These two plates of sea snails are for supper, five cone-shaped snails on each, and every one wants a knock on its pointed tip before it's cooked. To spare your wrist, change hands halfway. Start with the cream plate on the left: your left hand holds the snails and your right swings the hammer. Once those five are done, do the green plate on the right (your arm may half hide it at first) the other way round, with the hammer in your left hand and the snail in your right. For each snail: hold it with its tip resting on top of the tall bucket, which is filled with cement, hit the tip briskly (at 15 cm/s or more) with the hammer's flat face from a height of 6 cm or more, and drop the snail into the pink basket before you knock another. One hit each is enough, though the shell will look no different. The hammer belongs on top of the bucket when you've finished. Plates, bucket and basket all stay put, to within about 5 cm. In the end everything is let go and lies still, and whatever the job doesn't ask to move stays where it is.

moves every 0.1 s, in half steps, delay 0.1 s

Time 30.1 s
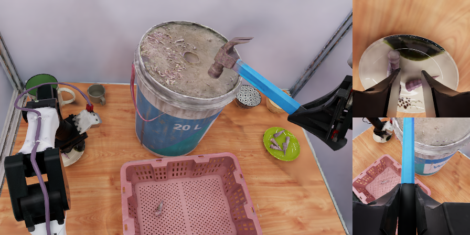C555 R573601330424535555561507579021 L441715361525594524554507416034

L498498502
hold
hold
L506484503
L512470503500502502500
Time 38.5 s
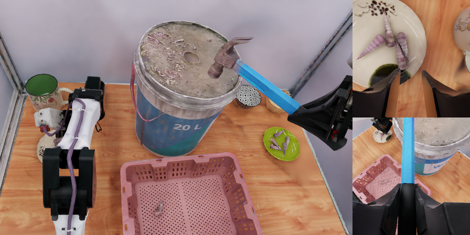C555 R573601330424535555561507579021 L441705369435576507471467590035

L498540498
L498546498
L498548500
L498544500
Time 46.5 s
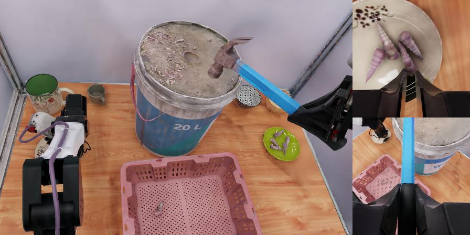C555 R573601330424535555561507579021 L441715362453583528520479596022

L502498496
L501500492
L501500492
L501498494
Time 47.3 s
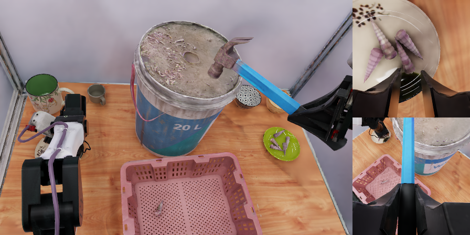C555 R573601330424535555561507579021 L442715362455584529522479595031

hold
hold
hold
hold
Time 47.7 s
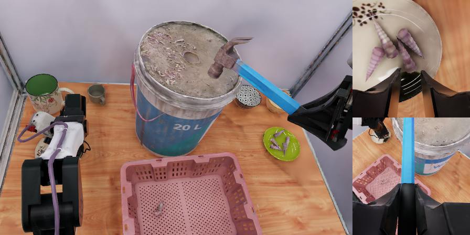C555 R573601330424535555561507579021 L442715362455585528522480595031

hold
L498494502
L498490502
L502490502491488505500
L504490502483476508500
L501490510476464511500
L496492514476456517500
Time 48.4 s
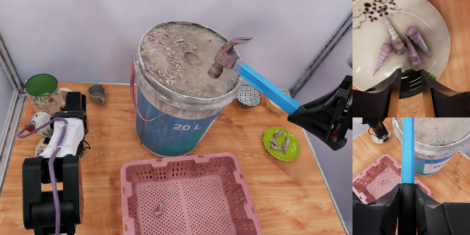C555 R573601330424535555561507579021 L442715360455587519517488598031

L495494505473452519500
L493492495473452523500
L491492491481464520500
L494494487490476517500
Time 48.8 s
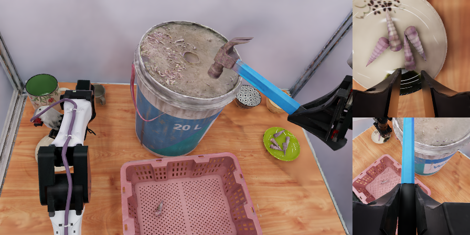C555 R573601330424535555561507579021 L442714362450586497498502600031

L489498489496486514500
L479500503502492512500
L474504517506496513500
L473508525508498513500
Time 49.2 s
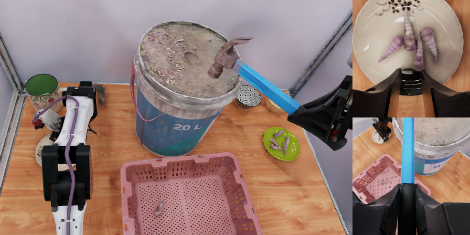C555 R573601330424535555561507579021 L443715358449585487491509599031

L475508525508498513500
L475506525510498513500
L477502525510498513500
L477502525510498513500
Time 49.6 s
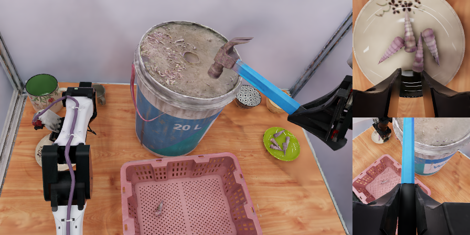C555 R573601330424535555561507579021 L442715358449585487491510599031

L479502526510498513486
L479502526510498513486
L483502524511498511490
L487502521509498509500
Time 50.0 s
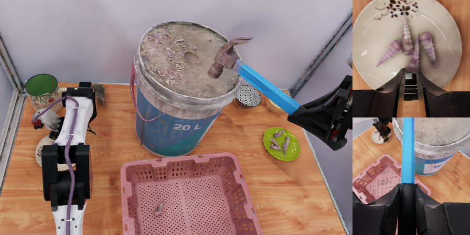C555 R573601330424535555561507579021 L441715359447584488490508599018

L492502515507498505500
L497502510
L501502506502500500482
L502502502500500498482
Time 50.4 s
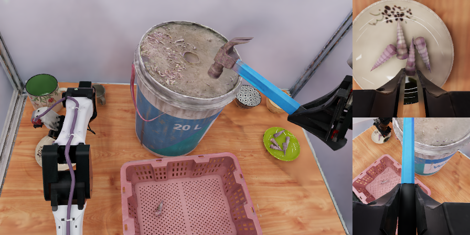C555 R573601330424535555561507579021 L439715361444582490489505599016

L504502501498500498487
L504502499498500498487
L504500499498500498487
L504502497
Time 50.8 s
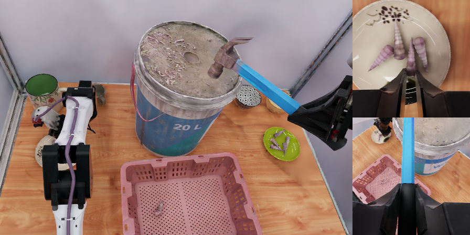C555 R573601330424535555561507579021 L439715361443582490489504599014

L504502497
L504502497
L504500497
L504500497
L504502497
L504502497
L504502497
L504502497
L504502497
L502502496
L502500498
L502500496
R501496508500508502490 L502490500502500498490
R504492517500518502490 L502482502504502499490
R503490521499524504490 L504460502
R503486525501528504490 L502440502
R503482527503528504490 L506398499515498492490
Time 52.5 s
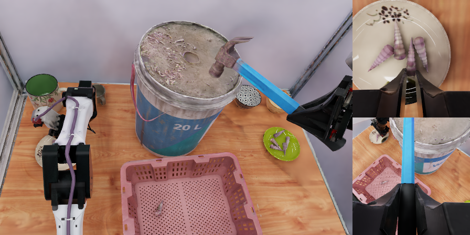C555 R573602331427536558565508576021 L439715361444582490489505599014

R502478529505530505490 L504360501530494490490
R501476526505526507490 L511324495553490482490
R497472524507524507490 L513292492573488477490
R499468520509520507490 L523284481586490473490
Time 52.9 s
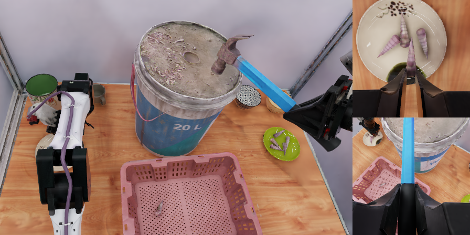C555 R572603332433538564571509569021 L442703359452587496486498599014

R502464516511516507490 L532290488594492472490
R506462513513512508490 L544310487592498473490
R507460511513510508490 L552326486588504473490
R505462509513508508490 L567334484586510475490
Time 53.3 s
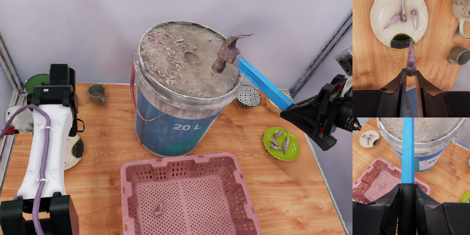C555 R571603334436539566574509566021 L448674351465590527479464591014

R505462509513508508490 L573330481584516476490
R503466506511506505490 L583326482583522478490
R501476504509504505490 L591326483581526480490
R500486502506502503490 L602332489575532479490
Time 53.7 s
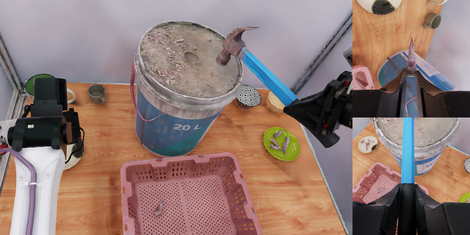C555 R572600334437535570576508564021 L458654344479579558477438575014

L614338492569538481490
R500506500 L621344499565542482490
R500506500 L625350502561544482490
R500506500 L634352507557548481490
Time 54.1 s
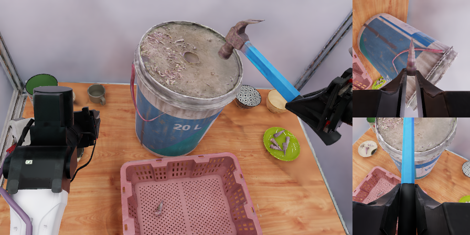C555 R572598335437533571576508564021 L475635341498562578481423561014

R500506498 L638348509557550481490
R500506500 L647346519555552481490
R500506500 L652350525553552480490
R500506500 L643376534545546481490
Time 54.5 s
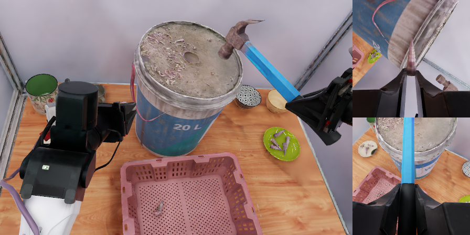C555 R572598335437533571576508564021 L496622341524548584487416552014

R500506500 L633400535539542481490
R500504498 L617414535536536482490
L609416534537532480490
L607420534537530480490
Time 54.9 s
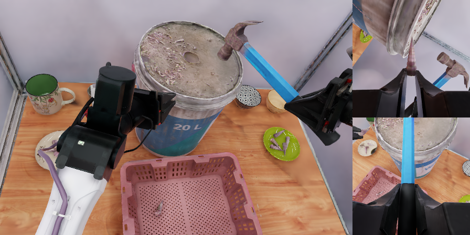C555 R572599335438533571577508564021 L516619347545541579491414550014

L607426532537530478490
L589436527535524480490
L568444521533520480490
L539456511532512484490
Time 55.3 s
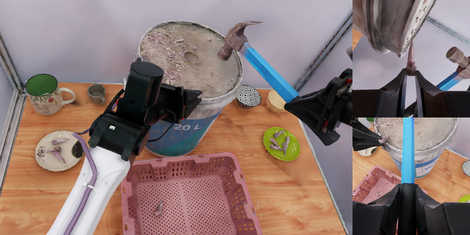C555 R572599335438533571577508564021 L531621352558536573492413549014

L522472505530508488490
L514492500523504491490
L509488493521504493490
L505494491515502496490
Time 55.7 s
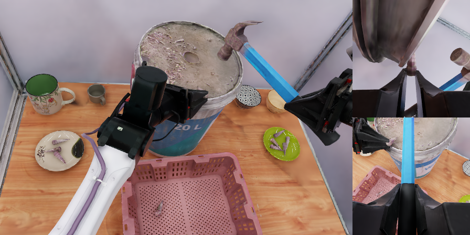C555 R572599335438533571577508564021 L535623354562529573490411545014

L503500490508502499490
L503498490506502499490
L503498490
L503498490
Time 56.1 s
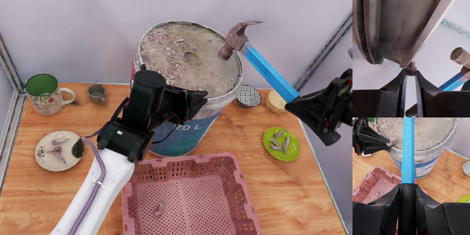C555 R572598335438533571576508564021 L535623354562526574488410542014

L505498491
L503498490
L503498490
L503498490
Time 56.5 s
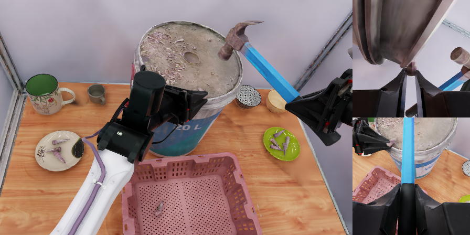C555 R572598335438533571576508564021 L535623354562526574488410541014

L503496490
L503498492
L503498492
L503498494
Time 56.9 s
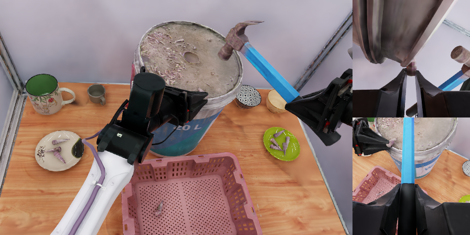C555 R572598335438533571576508564021 L535623353562525574488409541014

L502498496
hold
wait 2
R484500486500492500490 L500500500
R467500472500486500490 L500504500
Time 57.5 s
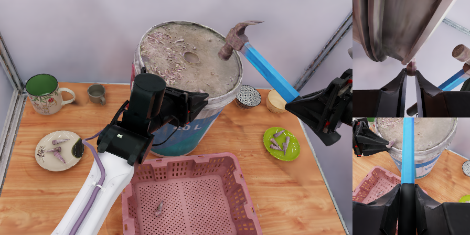C555 R572598335437533571576508564021 L535623353563525574489409541014

R462498467500482500490 L500506500
R466498467500484500490 L500508500
R486498482500492500490 L500508502
R499498494 L500508502
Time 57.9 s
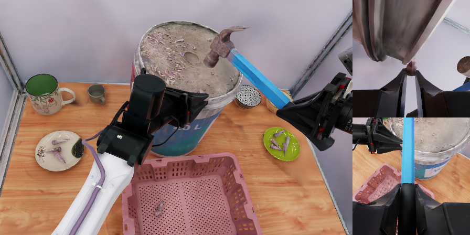C555 R566598330431533564570508571021 L535623353563525574489409540014

R499538506489502493490 L500508502
R494580515478502485490 L500510502
R491618521469502478490 L500510502
R491638523463502475490 L500510502
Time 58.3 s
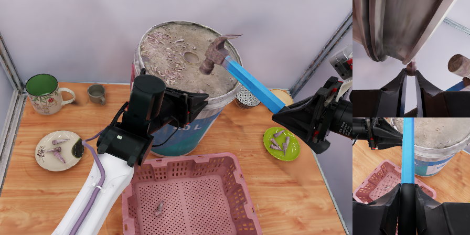C555 R565604330432539562570510571021 L535623353563524574488409540014

R498556514485502490490 L500510502
R506468501507502505490 L500510502
R518428482515502510490 L499494494494498503490
R523398475524502515490 L498478486487498504490
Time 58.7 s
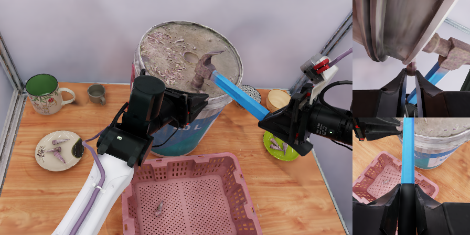C555 R563612332433545559570511570021 L535623352563524574488409539014

R516410484522502515490 L499464474489498507490
R511442493515502510490 L498454466491500507490
R506474499508502503490 L494446451
R504486502 L488438438503498504490
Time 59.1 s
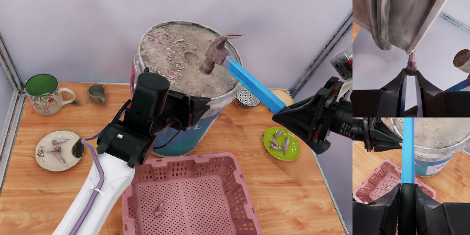C555 R565601329431536563570509571021 L536623349563532571492412547014

R504486502 L483438427508498503490
R504488502 L481438425512496503490
R504488502 L477450430512494503490
R501492504 L474474432509492505490
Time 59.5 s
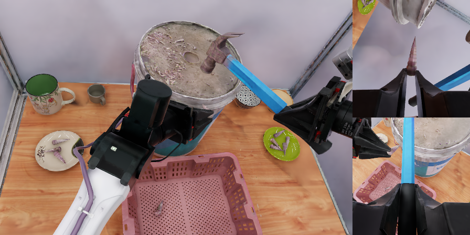C555 R565600329431535563569509571021 L536620337564537567497413550014

R501498506 L469512426503492510490
R501502506 L464540417498490514490
R499508506 L458570414492490519490
R499508506 L454588416489488525490
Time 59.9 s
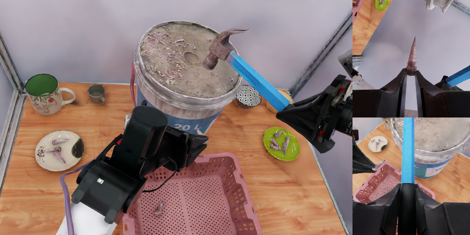C555 R566599329431533564570508571021 L533627322562545565503416555014

R500506502 L454608436486486532490
L454624452483484538490
L456634480482484546490
L458638499481484552490
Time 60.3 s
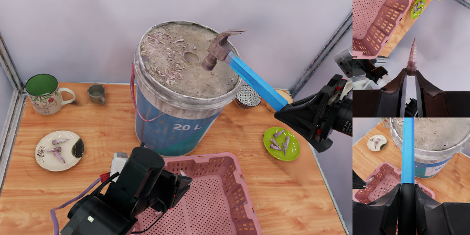C555 R565600330431535564570508571021 L527648307551563558516427566014

L463636524483484556490
L468640542484486561490
L477646558484488562490
L482644566484492562490
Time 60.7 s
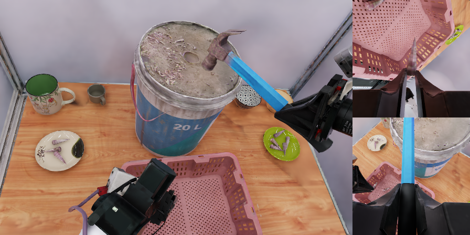C555 R565600330431535564570508571021 L523673306528584546533446578014

L487620567489494553490
L490594565494496544490
L496538560509496525521
L503494557519496510521
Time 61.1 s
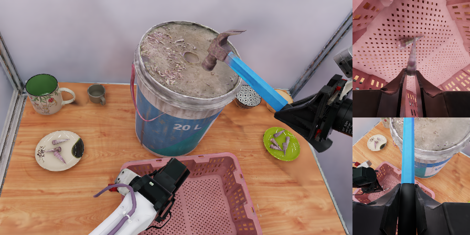C555 R565600330431535564570508571021 L520698308502596529546473585014

L509466556524496501519
R502494498 L512462552522496499500
R502494498 L512462550522496499500
R500494498 L512462550521496497500
